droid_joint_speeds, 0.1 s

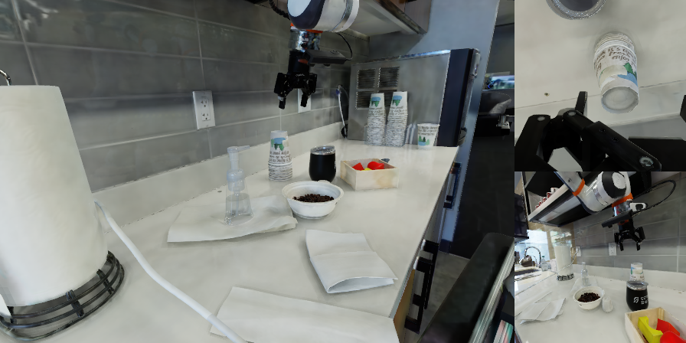R joints 26 2 -29 -117 2 134 -2, 625 -38 254, 27 -1 -96, 5 100 0, 88. Camera 44 558 302, 76 -58 -30, -62 -79 -6

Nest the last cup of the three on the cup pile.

done
